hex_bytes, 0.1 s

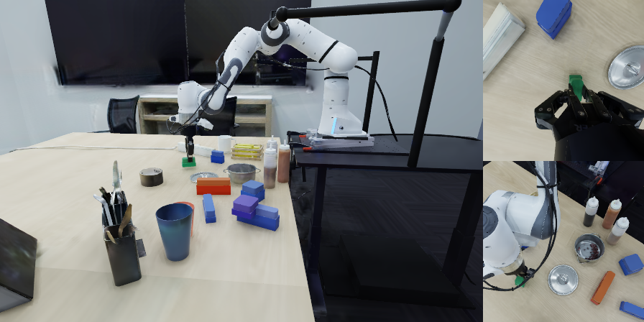R -242 381 1194, -2 100 0, 30 0 -96, 26. Camera 430, 0 31 95, 100 0 0

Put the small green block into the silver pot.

8908B675C7FF7FE7D4FEC
